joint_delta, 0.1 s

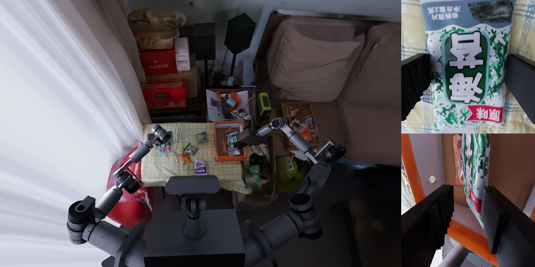R joints -15 27 50 -75 102 71 21, 492 -267 85, -1 54 -84, 0 -84 -54, 28. L joints -4 85 -57 -49 -21 90 -52, 560 199 16, 21 3 -98, 11 -99 -1, 72. Camera -88 -15 1307, 48 -2 -88, -4 -100 0

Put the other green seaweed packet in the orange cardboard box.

R516462510472524523515499 L500500500500500500500495
